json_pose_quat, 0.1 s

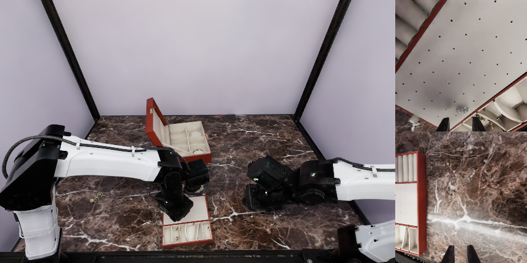R 149 -150 98, 35 35 -87, 11 -93 -34, 15. L 129 75 53, 0 0 -100, -65 -76 0, 24. Camera -166 5 652, 76 0 -65, -1 -100 0
{"right": {"position": [0.149, -0.150, 0.098], "rotation": [0.179, -0.966, -0.024, -0.186], "gripper": 0.015}, "left": {"position": [0.129, 0.075, 0.053], "rotation": [0.002, -0.939, 0.344, 0.002], "gripper": 0.024}}

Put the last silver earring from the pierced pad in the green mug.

{"left": {"position": [0.129, 0.073, 0.045], "rotation": [-0.001, -0.939, 0.344, 0.001], "gripper": 0.025}}
